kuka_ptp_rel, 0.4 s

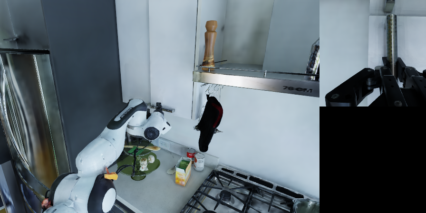R joints 28 26 -7 -64 96 166 -4, 818 331 533, 81 59 1, 0 0 100, 17. Camera 10 -413 912, 70 64 -32, 68 -73 0

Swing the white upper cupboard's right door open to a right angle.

PTP_REL {A1 -1.95, A2 -10.17, A3 -0.23, A4 -13.16, A5 3.72, A6 -6.59, A7 -5.17}
GRIP(0.0)
